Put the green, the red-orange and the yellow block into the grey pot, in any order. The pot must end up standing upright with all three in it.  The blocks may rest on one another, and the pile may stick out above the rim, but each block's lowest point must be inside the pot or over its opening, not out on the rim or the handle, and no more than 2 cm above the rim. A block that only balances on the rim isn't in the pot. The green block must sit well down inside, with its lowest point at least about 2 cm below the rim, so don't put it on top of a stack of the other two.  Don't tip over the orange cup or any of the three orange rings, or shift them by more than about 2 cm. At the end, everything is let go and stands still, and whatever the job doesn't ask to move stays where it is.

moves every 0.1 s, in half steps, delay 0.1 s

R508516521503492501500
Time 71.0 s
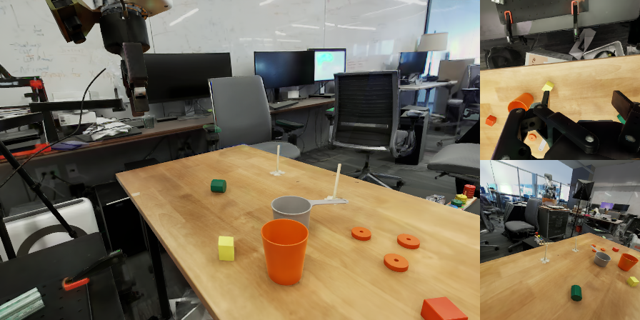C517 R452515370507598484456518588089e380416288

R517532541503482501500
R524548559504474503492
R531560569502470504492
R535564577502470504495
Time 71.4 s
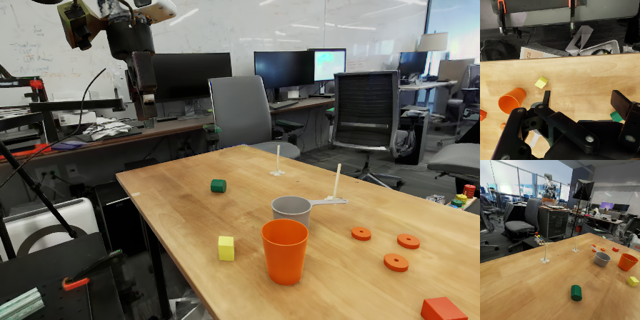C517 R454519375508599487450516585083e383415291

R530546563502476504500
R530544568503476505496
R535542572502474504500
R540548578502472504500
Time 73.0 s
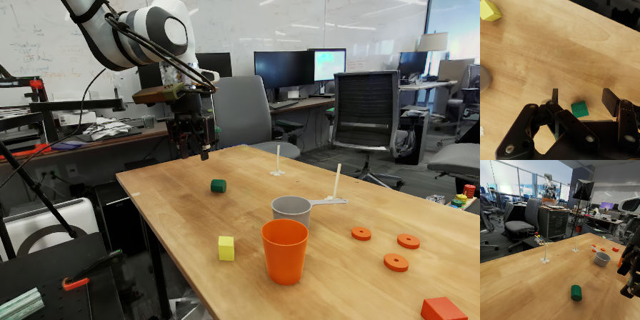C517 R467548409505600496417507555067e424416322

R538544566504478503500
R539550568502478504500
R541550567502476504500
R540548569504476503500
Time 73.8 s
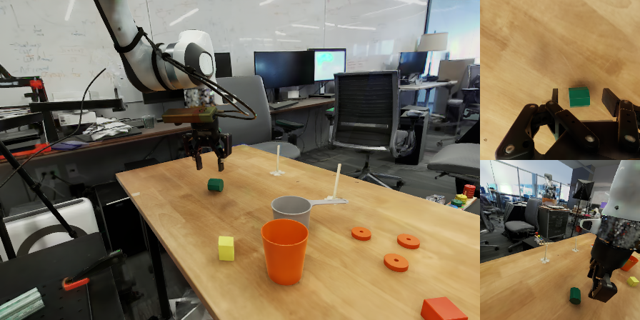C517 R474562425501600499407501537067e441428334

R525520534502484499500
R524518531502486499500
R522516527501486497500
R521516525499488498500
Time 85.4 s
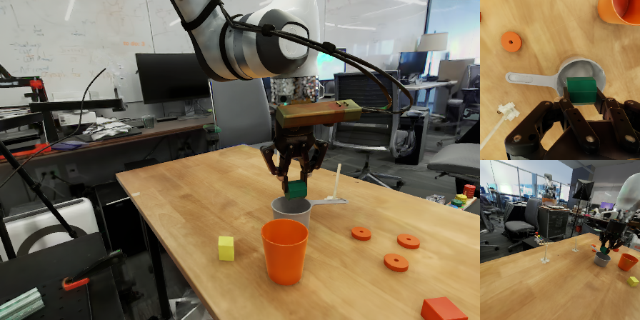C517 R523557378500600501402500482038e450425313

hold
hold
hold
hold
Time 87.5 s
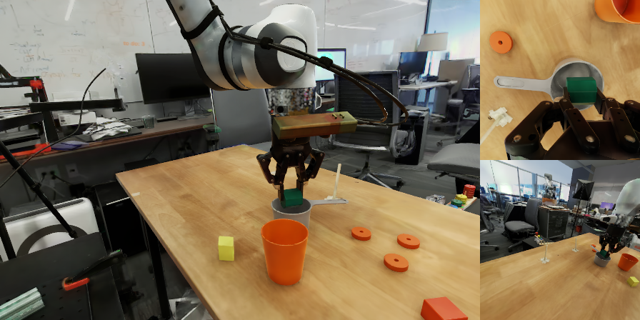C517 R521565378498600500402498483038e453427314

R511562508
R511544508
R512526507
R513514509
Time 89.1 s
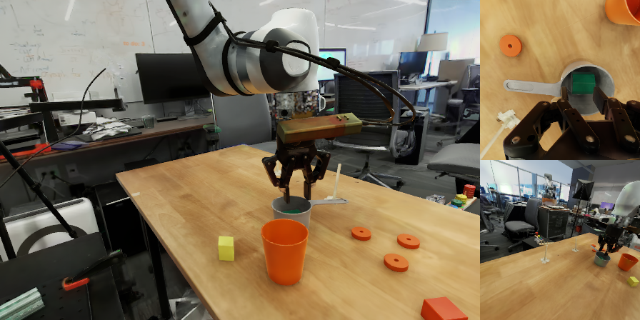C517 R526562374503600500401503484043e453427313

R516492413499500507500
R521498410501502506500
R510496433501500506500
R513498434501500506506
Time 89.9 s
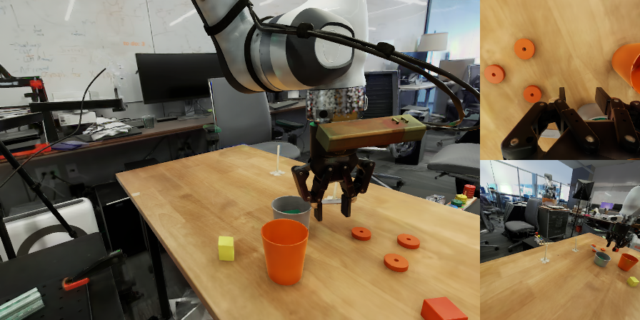C517 R537562353502600499401502487049e454426306

R530504439503500505500
R538508431503500505500
R528508447503500507500
R530510443503500507507
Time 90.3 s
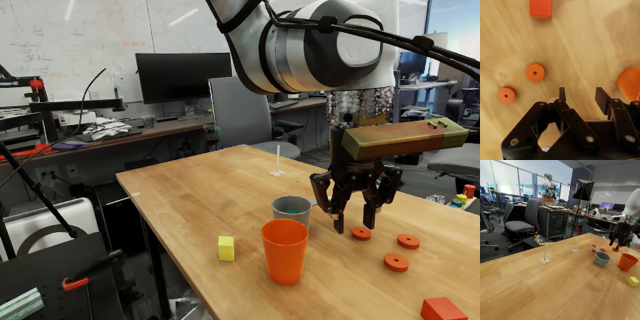C517 R543563343503600498401503489049e455427303

R531512441503500507507
R539512433503500507505
R528510449503500507500
R531512445503500507500
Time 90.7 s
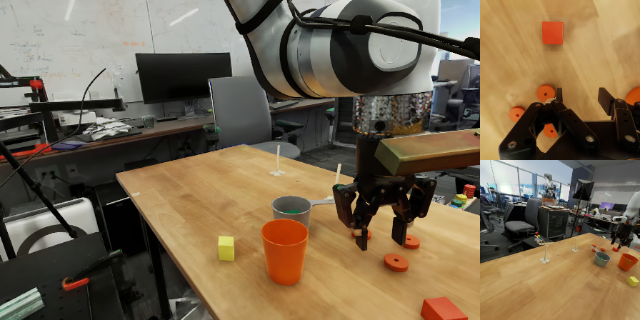C517 R549564333503600498401503490056e458429300

R529514446505500506500
R531514445505500506500
R528512449505500506500
R524512457503500507500
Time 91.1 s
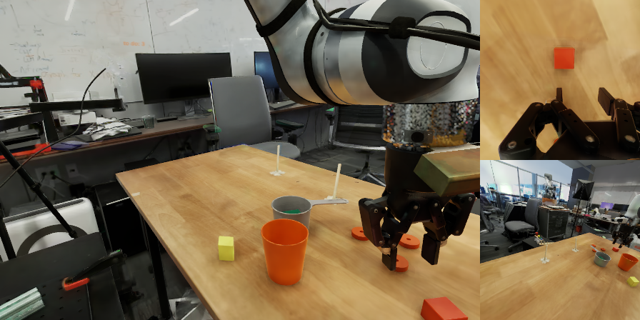C517 R554566325503600498400503492056e461431297

R517512467503500507500
R513512476503498507500
R509510482505498506500
R506508484505498506500
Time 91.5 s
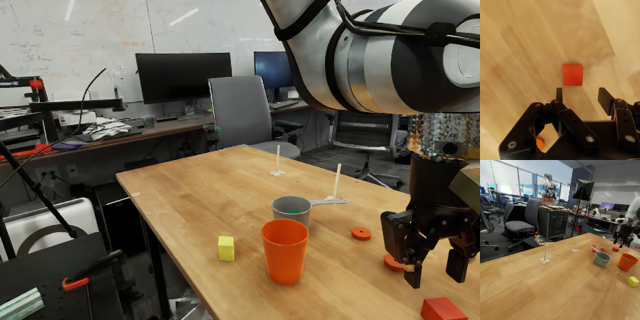C517 R557568320503600498400503493056e463434296

R506508484505498506500
R504506485503498507500
R504506485503498507500
R501504488505498506500
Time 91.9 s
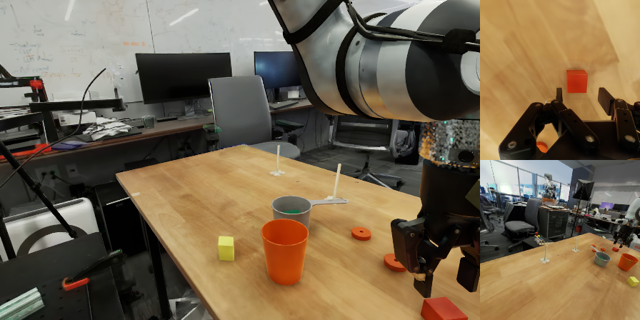C517 R559569318502600498400502493056e464435295

R498502492504498505500
R496502495504498505500
R495500498504498505500
R494500501504498505500
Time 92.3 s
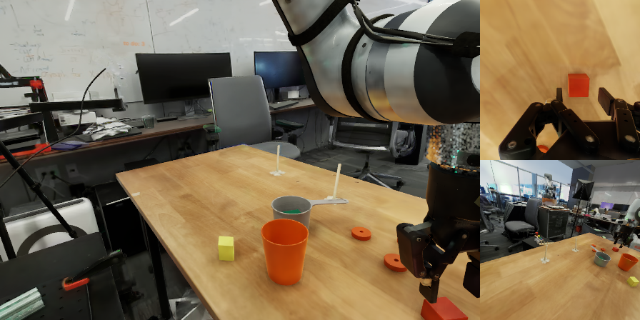C517 R560569317502600498400502494056e465435294

R494500501504498505500
R496500500504498505500
R496500500
hold
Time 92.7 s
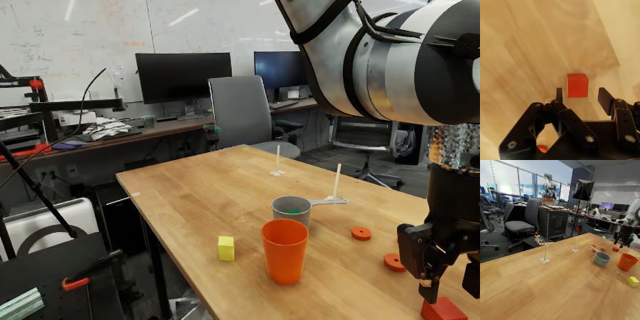C517 R559569316501600499400501493056e465435294

R498498505
R498498505
R500498504
hold
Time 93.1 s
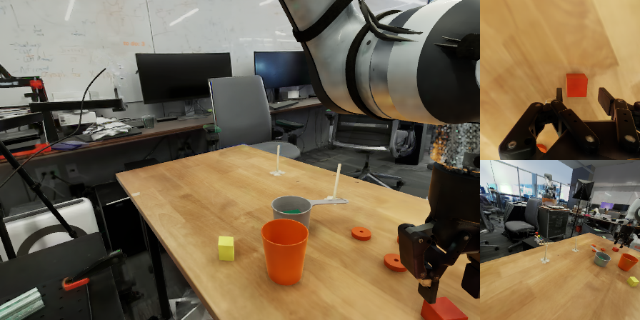C517 R559569317500600500400500493056e465436294

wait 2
R504516500500498500500
R508532503
R508546503
R510554502
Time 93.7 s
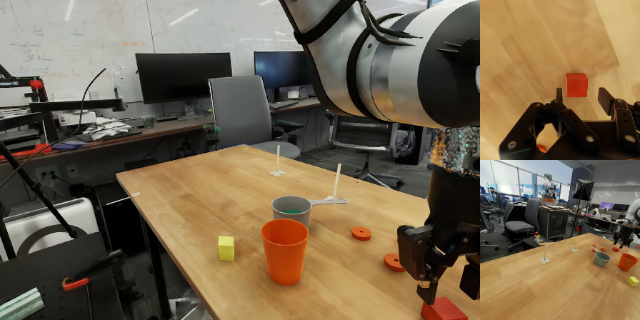C517 R559572317499600501400499493056e466437293

R506546499
R505534497497496495500
R508520494496496495500
R509508491495496494500
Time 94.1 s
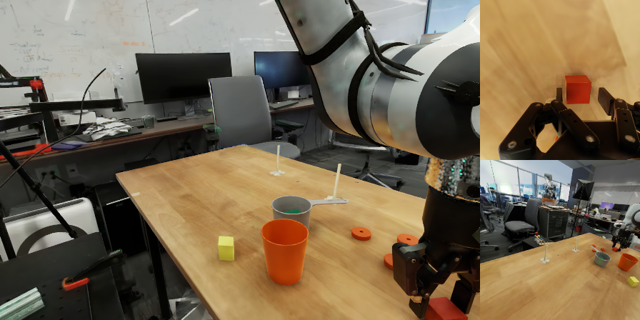C517 R558578318497600502400497492056e469440293

R511502490495496494500
R511502490495496494500
R511502490495498494500
R509502491495498494500
R507502492496498495460
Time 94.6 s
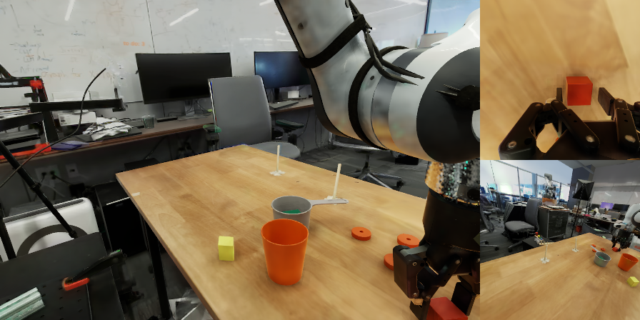C517 R559578317498600502400498491056e469440293

R503504496496500497460
R500504500496500497460
R499502503499502498460
R492480511500502500466
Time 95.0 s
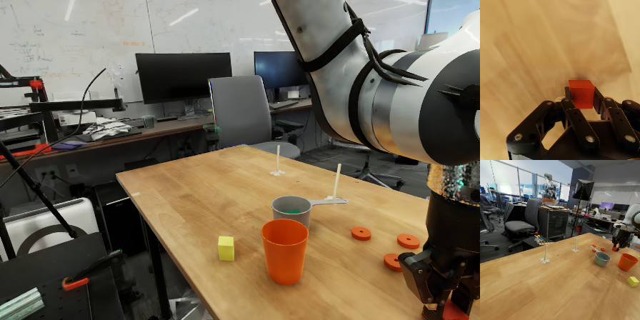C517 R560578317500600500400500490033e469440294

R485462516500502500467
R472450538500502500467
R456442557500502500467
R440440569
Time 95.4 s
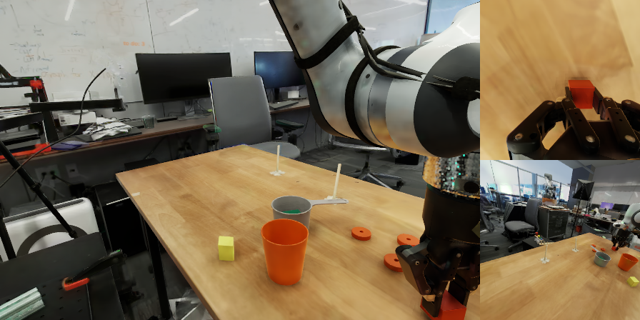C517 R559575321501600500400501490033e468439296

R430444576
R426448576
R427452571
R427454571
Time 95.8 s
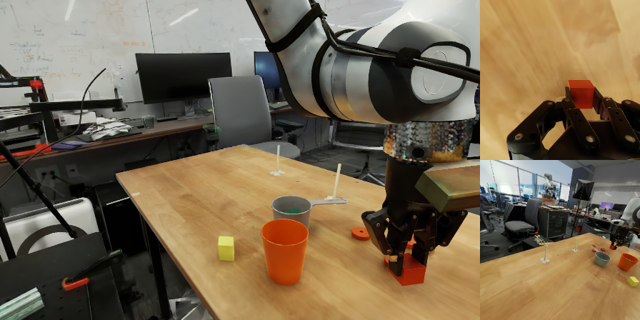C517 R553569333502600500401502490033e463434300

R427456571
R429458570
R427460571501504506490
R426460571501504506490
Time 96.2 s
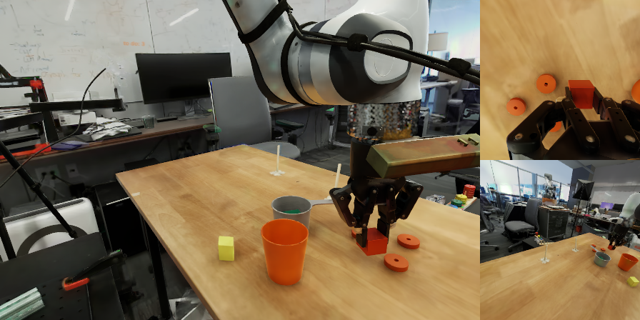C517 R545566345502600500401502490033e459430304

R427462569501504506490
R427462569500504504490
R427462569
R428464568500502504490
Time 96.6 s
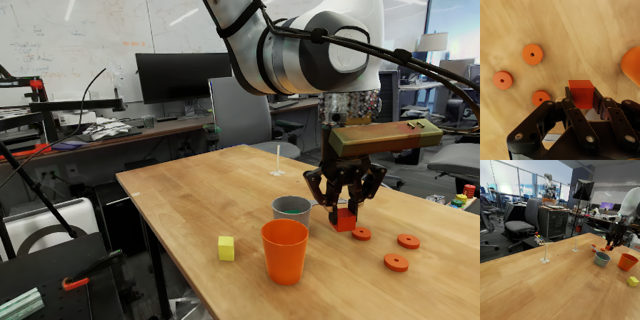C517 R538563357502600500401502490033e455428307

R428466568500502504490
R430470563499504507490
R437474553499504507490
R445476542499504507490
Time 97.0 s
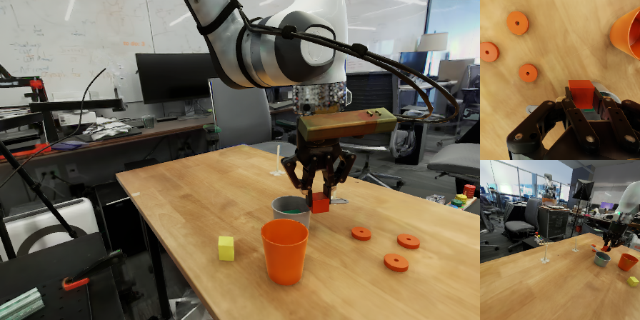C517 R530560369502600501401502490033e452426311

R458480523498504505490
R462486514498504505490
R463490511498504505490
R465492510498502505490
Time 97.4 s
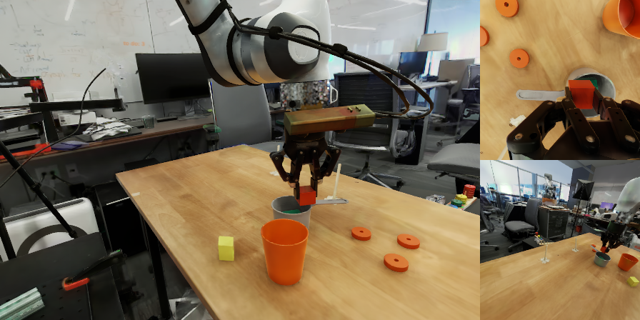C517 R527560374502600501401502490033e451426313

R466492512
R470492512
R472492511
R472492511
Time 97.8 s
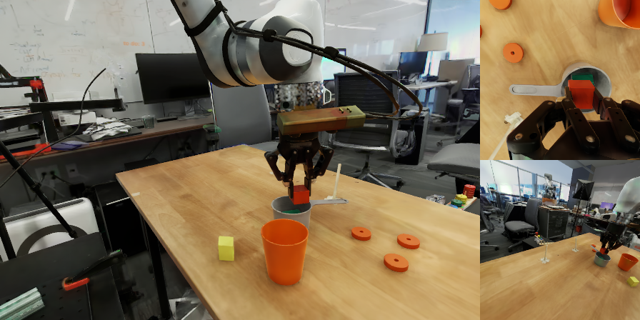C517 R525560376502600500401502490033e451426314

R474494510
R476494505
R480494501
R483494497
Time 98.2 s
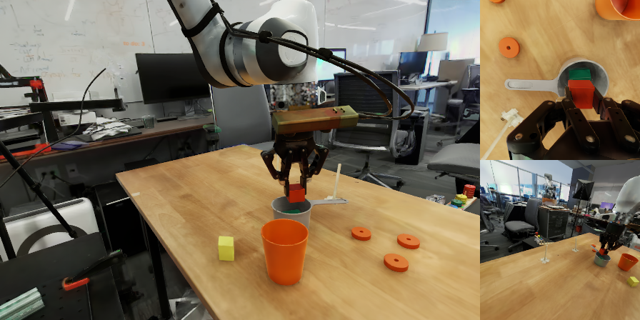C517 R523560378502600500401502490033e451426314

R487492495
R487492495
R487492495
R487492495
R488492494
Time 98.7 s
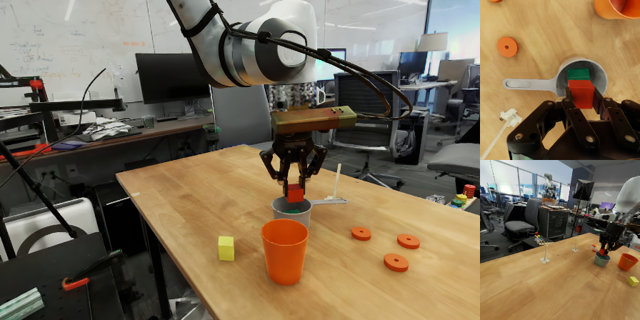C517 R522560378501600500400501490033e450425314

R493492495
R495494494
R498496496
hold
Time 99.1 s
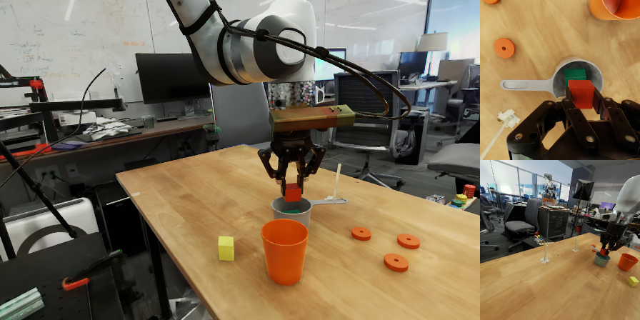C517 R522559378500600500400500491033e450425314

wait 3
R504514503
R506528504
R506540504
R508552503
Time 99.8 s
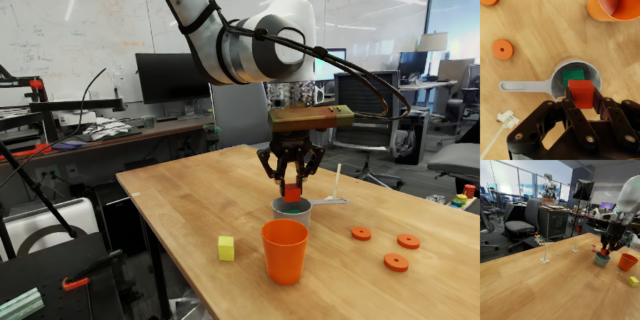C517 R521560377499600499400499491033e450425314

R510550502
R512544501
R512534503
R513524505
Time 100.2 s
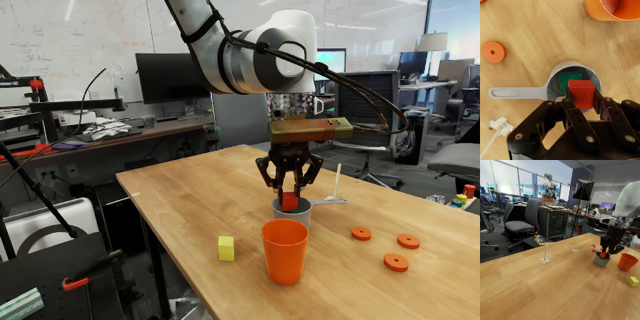C517 R520565377497600500400497491033e452427314

R515516504501500493490
R515514504501500493490
R515514504499500494490
R512514503
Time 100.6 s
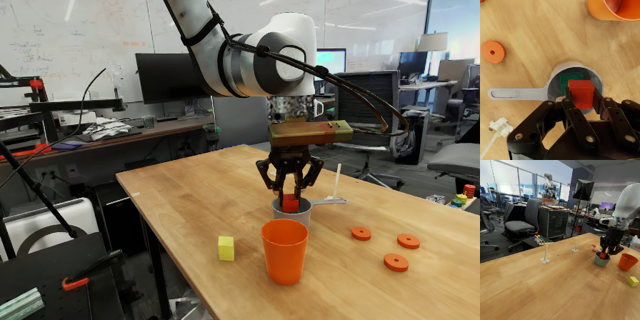C517 R520566377499600500400499491033e453427314

R507512505499500498514
R505508506502500499512
R506502504500500500512
R506498504500500500506
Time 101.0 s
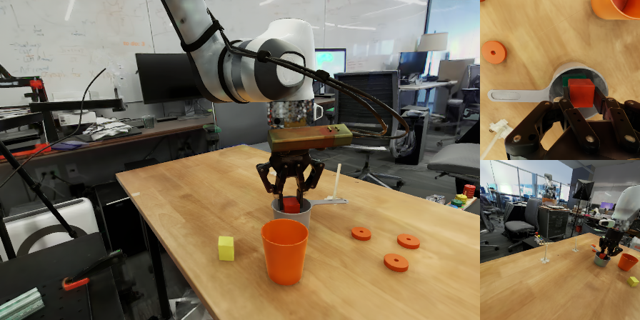C517 R521567377500600500400500491045e454428315

R501488497
R493480495
R490460494
R489440492
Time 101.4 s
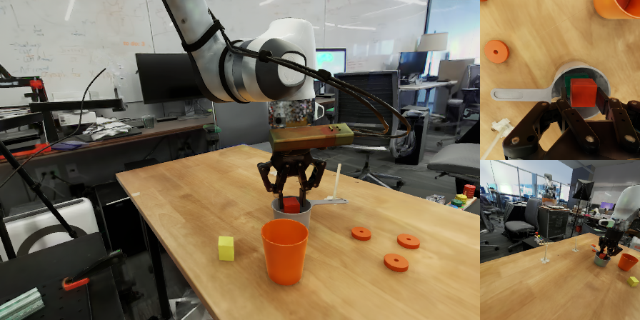C517 R522567377501600500400501491045e453427315

R461440479
R431446462499504503500
R420462454
R405480441498504505500
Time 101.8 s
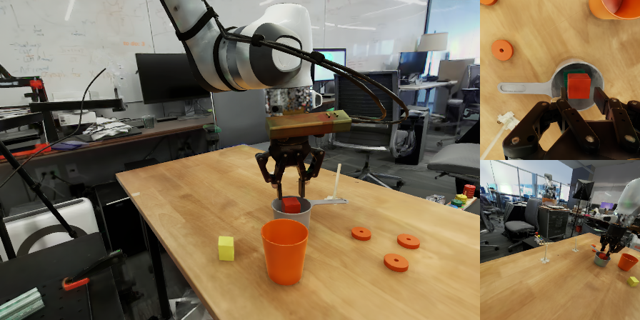C517 R518561376501600500400502493045e448424314

R399492438500504504500
R394500436501506502500
R414500446
R415502443502504499506
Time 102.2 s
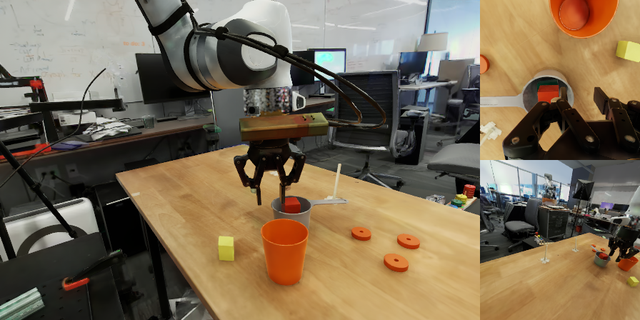C517 R507562370500600499400500495045e440420312

R418504444502506499506
R418506446
R424506448
R444500458
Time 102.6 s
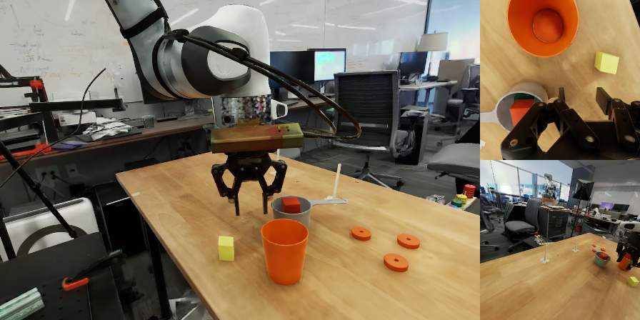C517 R498564365500600500400500497051e435417311

R453500463500504500500
R460502468
R463504469
R465506473502504499500
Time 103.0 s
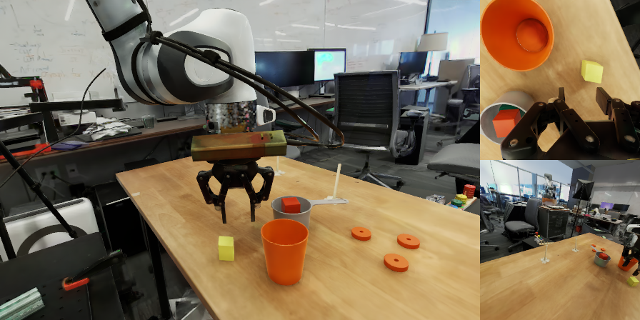C517 R492566362500600499400500498051e432416311

R467504474
R470502475
R471500476500506500500
R473500475
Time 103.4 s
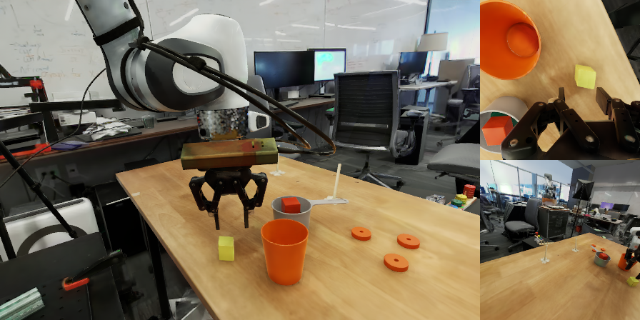C517 R490567360500600500400500499051e431416311

R476498478
R480496481
R483494484
R486494485
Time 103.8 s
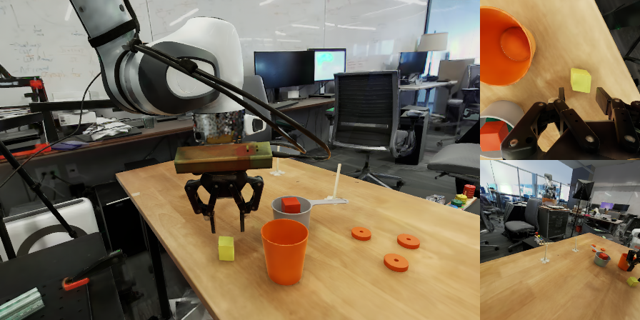C517 R488568359500600500400500500051e430415311

R487492486
R489492487
R493494490
R497496493
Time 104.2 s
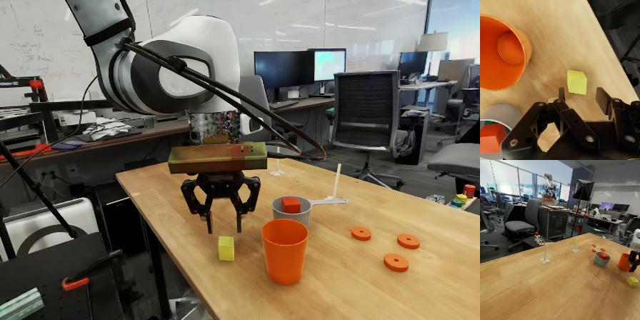C517 R486567358500600500400500502051e429415310

hold
hold
R503502501
R504504503
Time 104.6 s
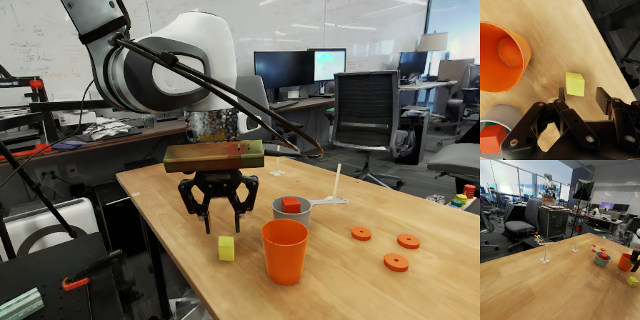C517 R486567357500600500400500502051e427414310

R502504504
R502504504
R502504504
R502504504
R502504504
R502504504
R502502504
R502502504
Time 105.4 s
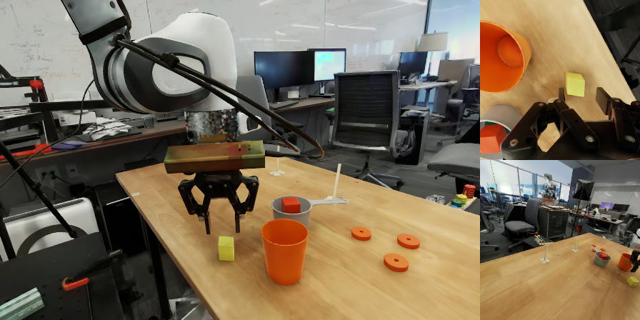C517 R486567357500600500400500501051e427414310

R504500503
hold
hold
hold
